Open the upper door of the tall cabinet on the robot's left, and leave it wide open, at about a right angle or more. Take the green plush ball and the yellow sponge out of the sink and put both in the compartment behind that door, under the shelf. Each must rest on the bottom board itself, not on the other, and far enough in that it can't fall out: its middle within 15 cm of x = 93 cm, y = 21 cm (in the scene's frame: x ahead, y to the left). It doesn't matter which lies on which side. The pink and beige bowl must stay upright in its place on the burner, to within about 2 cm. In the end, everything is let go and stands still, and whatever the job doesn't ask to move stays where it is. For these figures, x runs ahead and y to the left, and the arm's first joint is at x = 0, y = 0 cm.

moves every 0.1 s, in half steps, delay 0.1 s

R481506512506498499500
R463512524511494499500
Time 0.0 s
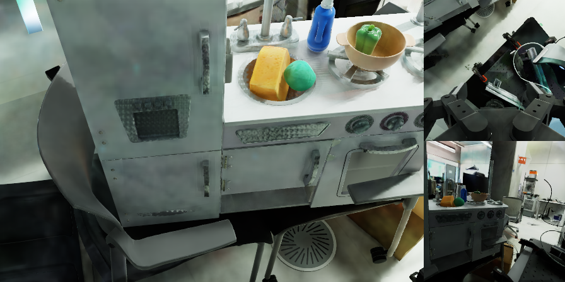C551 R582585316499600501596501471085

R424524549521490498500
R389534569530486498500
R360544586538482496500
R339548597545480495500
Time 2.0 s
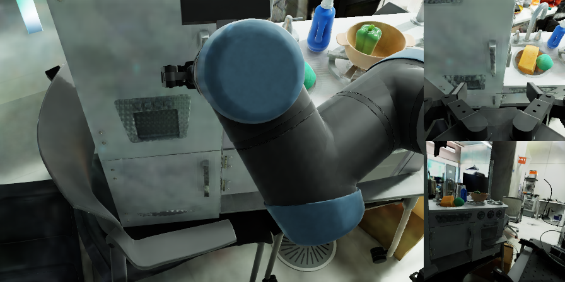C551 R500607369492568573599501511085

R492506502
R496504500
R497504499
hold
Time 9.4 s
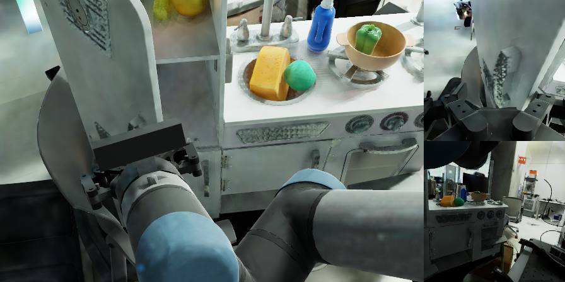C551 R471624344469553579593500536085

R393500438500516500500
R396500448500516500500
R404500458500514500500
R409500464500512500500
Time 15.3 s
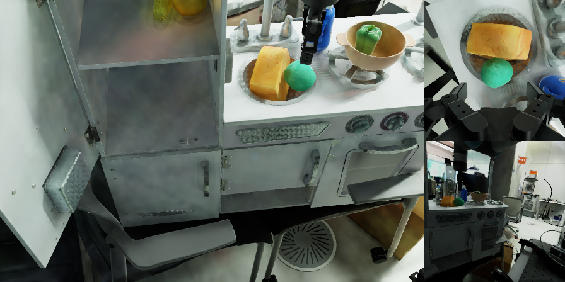C551 R545640421500600500520500598085

R505500502
hold
hold
hold
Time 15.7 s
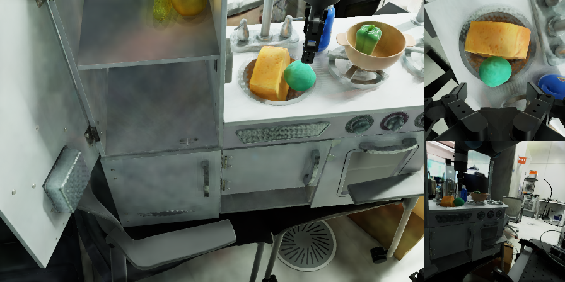C551 R546640421500600500520500598085

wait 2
R497524499
R497546499
R496586500
R496618500
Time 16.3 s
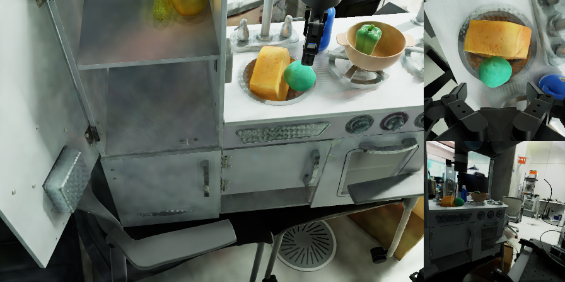C551 R546642421500600500520500598085

R496620500
R497612499
R496580497500500500460
R496554497500500500460
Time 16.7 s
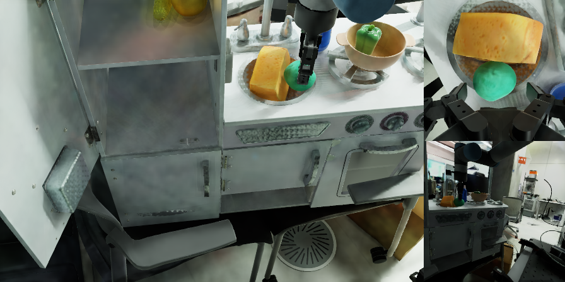C551 R546656422500600500520500598085

R496530497500500500460
R496518497
R496510497498500501460
R496506497498500501460
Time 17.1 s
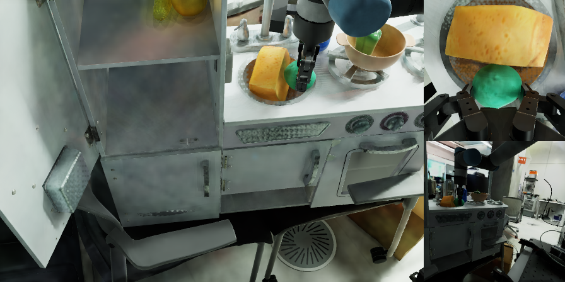C551 R546660422500600500520500598056

R496504497498500501460
R497502499500500500460
R497502499500500500460
hold
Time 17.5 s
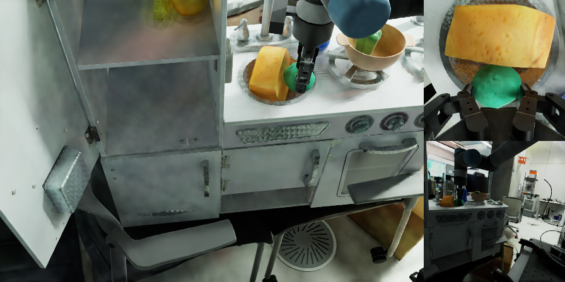C551 R546661421500600500520500598055

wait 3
R500478500
R500458500
R502426490505506504490
R502396478510512511490
R503396471515518515490
R507406465516522519490
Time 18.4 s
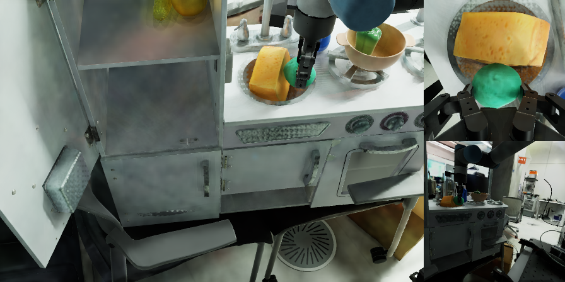C551 R546655420498600501522500598055

R506432472513518516490
R506454481510512511490
R506470490505508506490
R505480497505504504490
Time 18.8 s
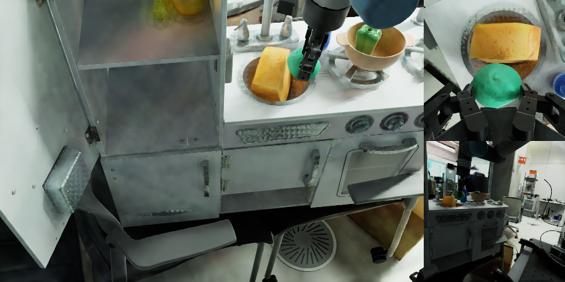C551 R546647416492600506529496596055

R506484499
R505486502
R505488502
R504492503
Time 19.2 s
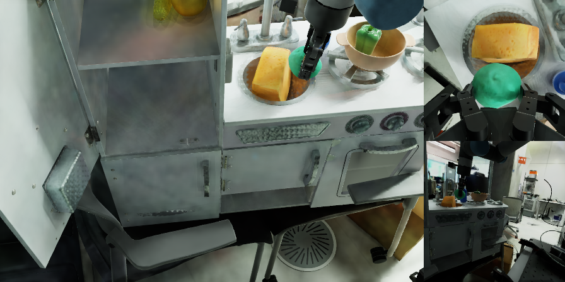C551 R546646416491599507530496595055

R503496501
hold
hold
hold
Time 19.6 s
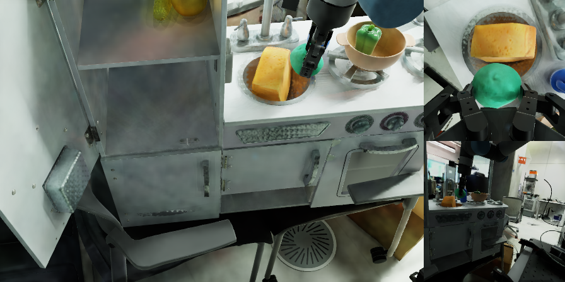C551 R546645416491599508531495595055

hold
R491502482505506504490
R481504463508514511490
R463504425518528522490
R446502393526538534490
R433502363533548542490
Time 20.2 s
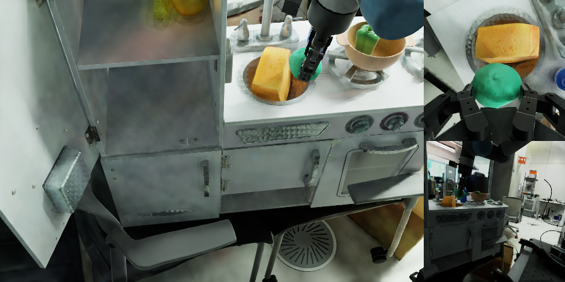C551 R545645412487598512536493593055

R424502346538554548490
R411506341542558550490
R400512342543560552490
R373528365543558552490
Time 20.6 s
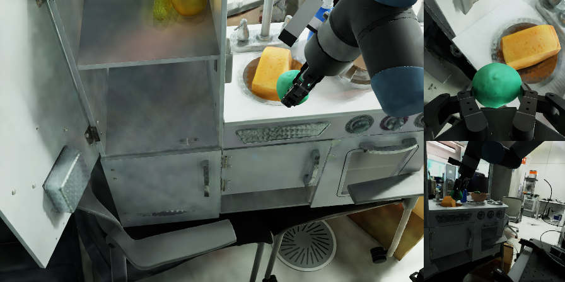C551 R536646396475592531557488581055

R349542387540556551490
R326558421537552549490
R311574449534546543490
R304584474530542541490
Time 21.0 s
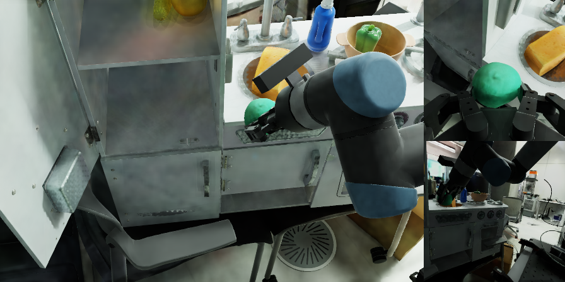C551 R519650383467578554577489563055

R299592490528540537490
R299592517524536533490
R300590541522532529490
R315582578516524523490
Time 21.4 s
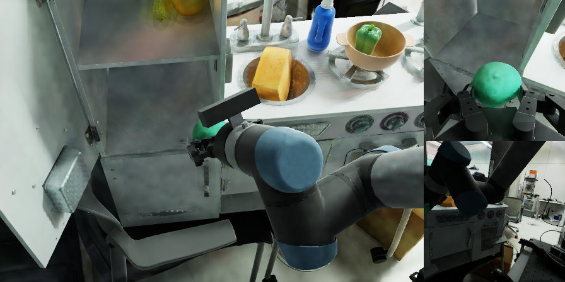C551 R496660382467565568588495548055

R328574607513518516490
R346564637507512510490
R361558658505508506490
R385556652
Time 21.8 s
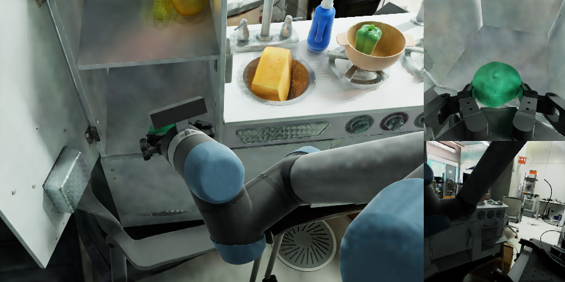C551 R475668394468558575592500540055

R405554642
R433554609
R457554581
R477544550497500499524
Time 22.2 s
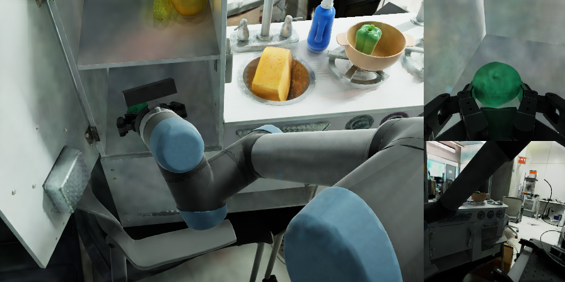C551 R464673410468557576592500538055

R488534529497500499524
R494524514497500499524
R497518508499500498524
R499514503499500498519
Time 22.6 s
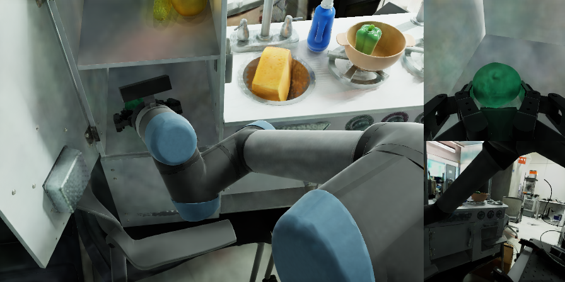C551 R461676416468557576592500538067

R501512502
R500510500
R502508499
R502504499
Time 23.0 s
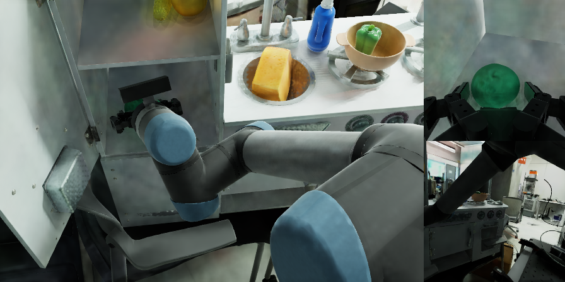C551 R461678416469557576592500538079

hold
hold
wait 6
R498496501
R498496501
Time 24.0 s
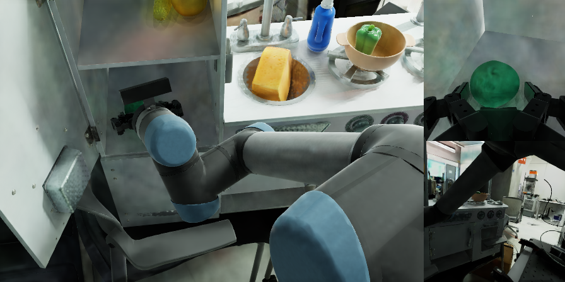C551 R461678416469558576592500538079

R498496501
R498496501
R498496501
R498496501
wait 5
R507486483
R514474466
R530454432
R544438403498500501500
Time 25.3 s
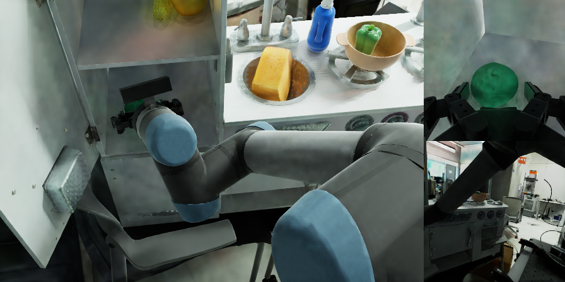C551 R461677416469557576592500538079

R564434372493504499500
R580432350490506498500
R599434340486510498500
R615434339483514498500
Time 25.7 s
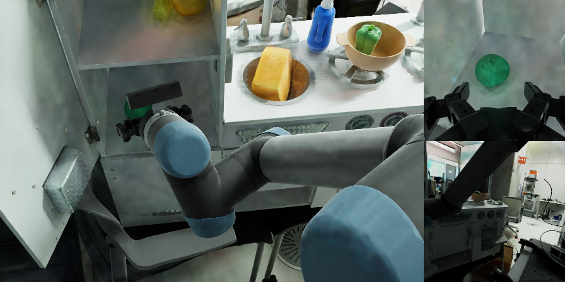C551 R468668402470559575593501537079

R637430361478518498500
R655426381475520495500
R672424419472524494500
R686422450468526494500
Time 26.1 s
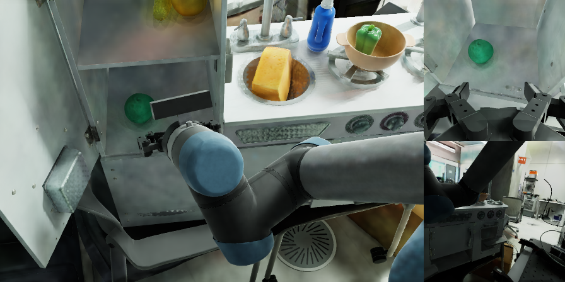C551 R483659385475565572595502530079

R693422476465528493500
R698422490465530493500
R698424508461532493505
R696424522459534494505
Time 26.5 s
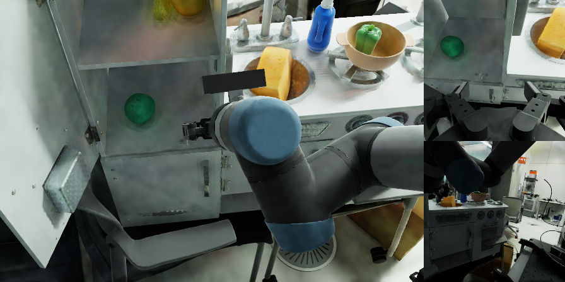C551 R506649381485575564598503519079

R671434560451540492506
R646444595445546490506
R598462636441550490500
R556478665439552491500
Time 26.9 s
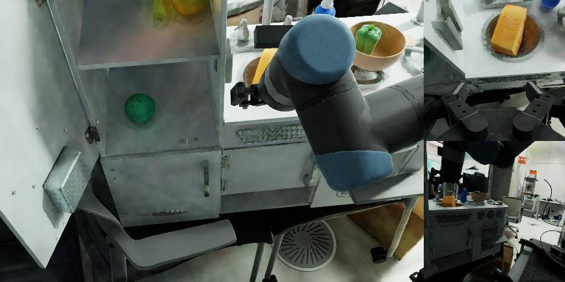C551 R527641388497586550600502503084

R524492681439550491500
R503504688441550490500
R494510666448542491500
R492514640456536494500
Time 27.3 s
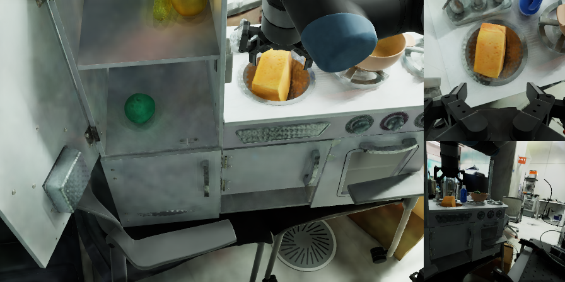C551 R531637409509596527598496482085

R494516593470524495500
R497516556480516497500
R500516530487508498500
R500516513493504499500
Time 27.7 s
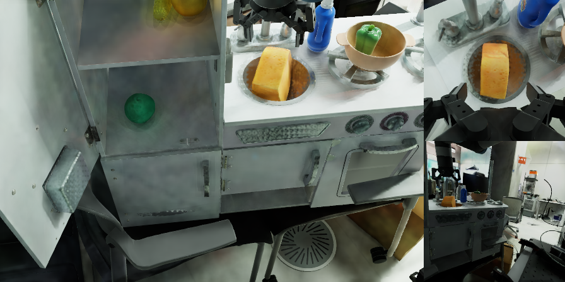C551 R530637422513598513595491472085

R501514506
R502514504
R503514501
R503510501
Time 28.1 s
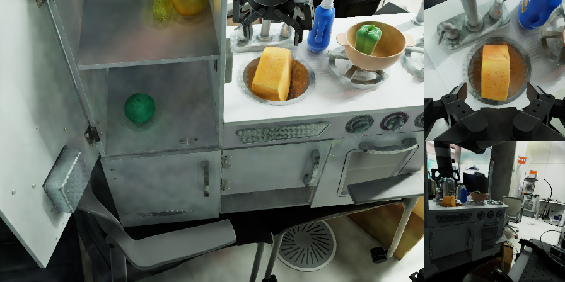C551 R530638424513599511595490470085

R502506499
hold
hold
hold
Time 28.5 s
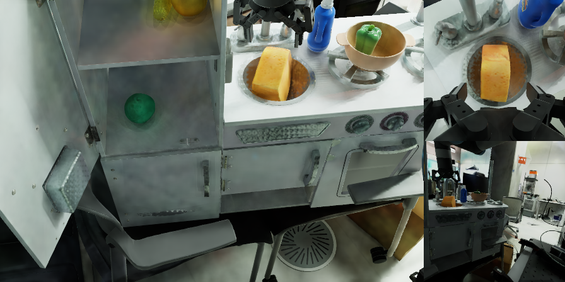C551 R530639424513599510595490470085

hold
hold
R500496500
R498494501
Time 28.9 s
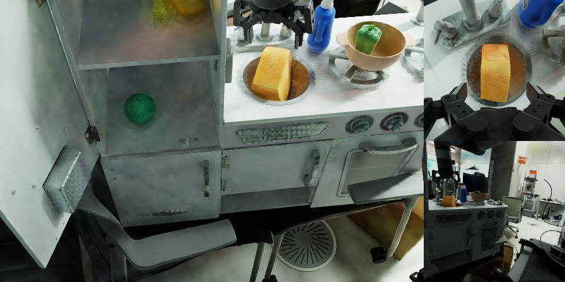C551 R530640424513599510595490470085

R498494501
R498494501
R504518503
R507544505502500504500
R514586509
R518620513
R518624513
R517620511
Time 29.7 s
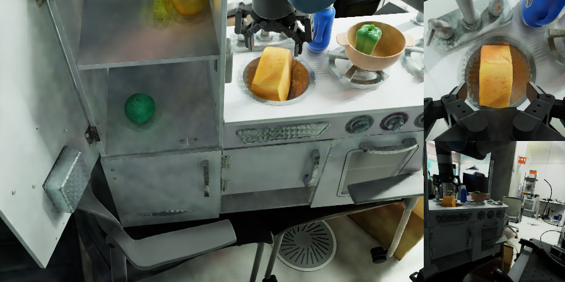C551 R531647425512599511595492470085

R513590507498500501460
R509562504498500501460
R505540502498500501460
R504528500
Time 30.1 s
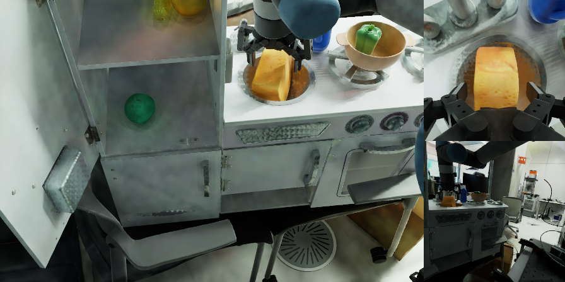C551 R532657426512599511595492470085

R504520498498502501460
R504518498497502499460
R502516499497502499460
R502512499499500498460
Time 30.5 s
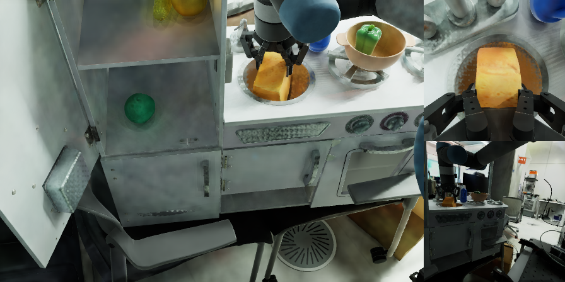C551 R533659426511599511595493470046

R501510497499500498460
R501510497
R500508496
R500508496
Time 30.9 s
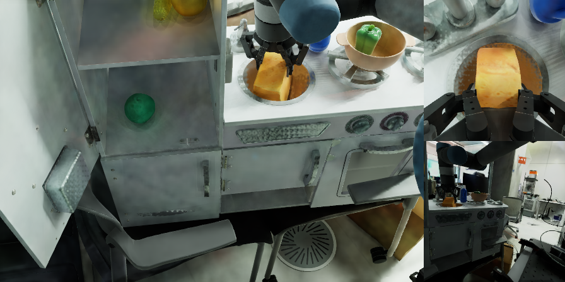C551 R533659427511599511595492470046

R500508496
R500486496
R500466496
R502428490
R503390485
R506378481
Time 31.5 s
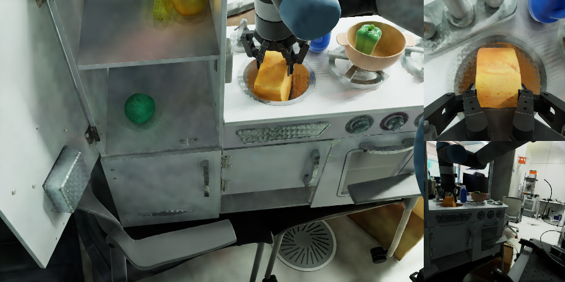C551 R533657426512599510595492470046

R508378476
R508404480
R506430486
R503454492
